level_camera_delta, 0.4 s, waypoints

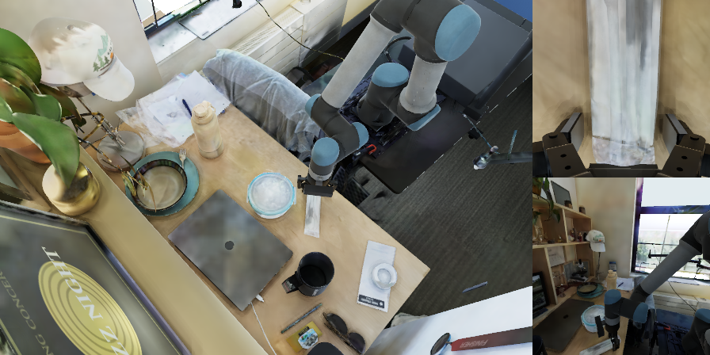R 173 1194 556, 0 100 0, -99 0 13, 61. Camera 1208, 0 89 46, 100 0 0

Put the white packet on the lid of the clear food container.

R500495500500499500483
